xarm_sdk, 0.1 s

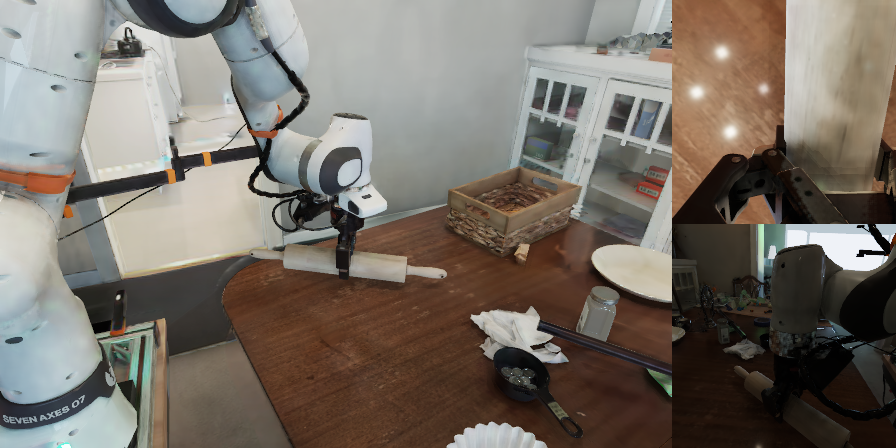R 491 246 36, -3 1 -100, 48 88 0, 58. Camera 223 -483 573, 28 83 -48, 95 -32 -1
arm.set_servo_cartesian([491.4, 246.4, 35.8, -179.9, -1.9, 151.2])
arm.set_gripper_position(558)

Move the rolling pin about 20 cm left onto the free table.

arm.set_servo_cartesian([499.7, 249.9, 19.1, -180.0, -0.1, 151.3])
arm.set_gripper_position(167)
